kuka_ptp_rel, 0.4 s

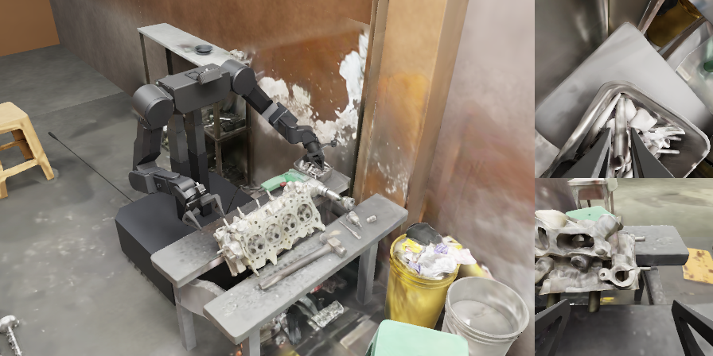R joints 14 5 -3 -123 -6 -1 41, 371 -232 117, 93 -1 -38, -2 -100 -2, 99. L joints -3 -41 -11 115 39 69 -70, 327 403 48, 39 20 -90, 69 -71 14, 18. Camera 1494 -986 1219, -61 56 -56, 67 74 0

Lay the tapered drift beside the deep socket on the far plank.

L: PTP_REL {A1 3.64, A2 -2.15, A3 -4.74, A4 -2.12, A5 -1.18, A6 2.44, A7 -4.44}
L: GRIP(18.6)
